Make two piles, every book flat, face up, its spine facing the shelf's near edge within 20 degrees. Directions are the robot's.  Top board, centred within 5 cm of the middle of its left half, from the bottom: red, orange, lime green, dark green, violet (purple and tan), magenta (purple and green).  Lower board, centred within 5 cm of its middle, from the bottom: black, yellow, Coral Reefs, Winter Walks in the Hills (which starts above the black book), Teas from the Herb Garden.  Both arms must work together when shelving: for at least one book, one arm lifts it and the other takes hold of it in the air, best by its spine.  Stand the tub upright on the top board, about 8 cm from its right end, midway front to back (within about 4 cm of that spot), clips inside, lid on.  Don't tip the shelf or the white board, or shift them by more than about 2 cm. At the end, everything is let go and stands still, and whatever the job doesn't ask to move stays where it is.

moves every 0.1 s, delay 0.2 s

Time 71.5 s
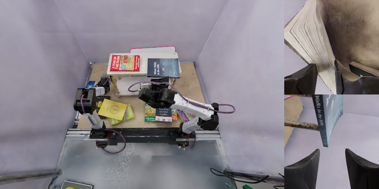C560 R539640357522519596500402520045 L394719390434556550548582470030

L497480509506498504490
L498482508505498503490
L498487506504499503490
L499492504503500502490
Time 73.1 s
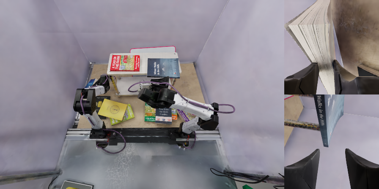C560 R539640357522520596500402520045 L394713393432551553546586476026

L500503496
L499503497
L500502497
L500488496495499495490
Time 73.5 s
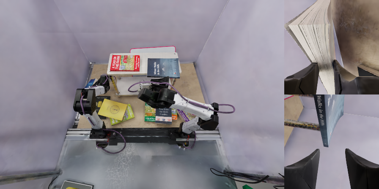C560 R539640357522520596500402520045 L394714393432551553546586476026

L500473496491500491490
L503452496493501487490
L506436498499501484490
L508430494505502482490
L511434489506503480490
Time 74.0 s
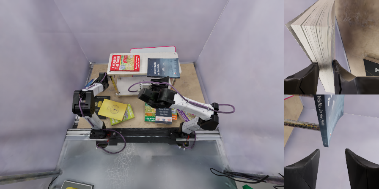C560 R539640357522520596500402520045 L394705393434556550548583472025

L513440487506506481490
L514442487507507481490
L519442488508510484490
L524439490509512486490
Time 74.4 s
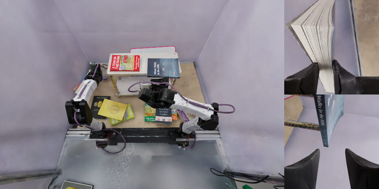C560 R539640357522520596500402520045 L394680390440556557556580481025

L532437492510514491490
L538435494510516494490
L546437496510519498490
L552438497510522501490
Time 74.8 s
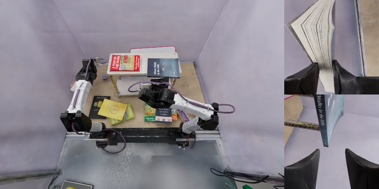C560 R539640357522520596500402520045 L398657384447551567559579486025

L555441497510522505490
L556441495510521507490
L540457498507515505490
L524473501505509501490
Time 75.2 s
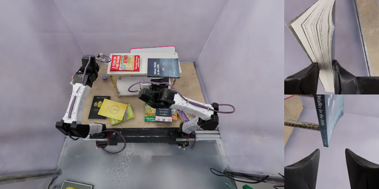C560 R539640357522520596500402520045 L413640382459542581551584482025

L509488504502504499490
L505496505501502498490
L507496507501504497490
L509496508502504496490
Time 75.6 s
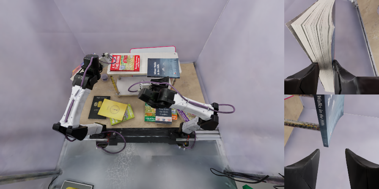C560 R539640357522520596500402520045 L417634380461537584545587482025

L509496509502504496490
L509497508502504496490
L508500508501504496490
L506503507500503497490
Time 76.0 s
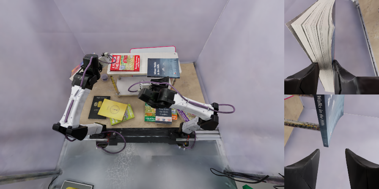C560 R539640357522520596500402520045 L418632381462536585546587483025

L504503505
L502500503
L500498500
L499497499
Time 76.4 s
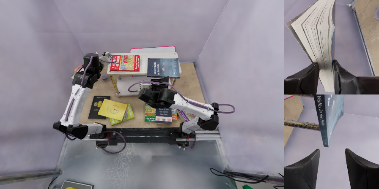C560 R539640357522520596500402520045 L420633382466538586547586481025

L498497499
L498497499
L498497499
L498497499
L498498499
L499498499
L499498499
L499498499
L499498499
L499498499
L499498499
R512508500499501504500 L511489497502503503490
R524515499499503507500 L523480495504507506490
R536523498499504511500 L533472493505510508490
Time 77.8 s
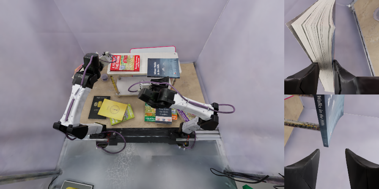C560 R539640357522520596500402520045 L420633383466538586548586481025

R531516499500504511500 L529477494504509507490
R530514500500504514500 L528479493504509508490
R527514502500505515500 L528480492503508509490
R532521502499505516500 L534479490503510511490
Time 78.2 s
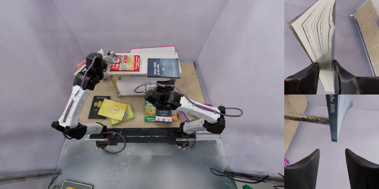C560 R548645355523522595507402521045 L429626381472531591543589483025

R524516502499504513500 L529482492502509509490
R522511502499503514500 L530488494501509509490
R520508504499503514500 L533494495500508511490
R524512506499504515500 L542496495500510512490
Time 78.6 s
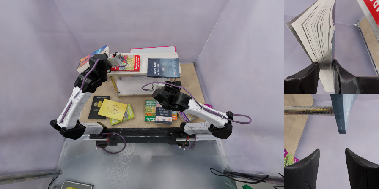C560 R557649355525525593521404520045 L438619379480525595536592484025

R518509504499503511500 L538499498499510510490
R516506504500502512500 L539501499499509510490
R515504505499501512500 L539503498498509511490
R520506507499502514500 L545503495499510513490
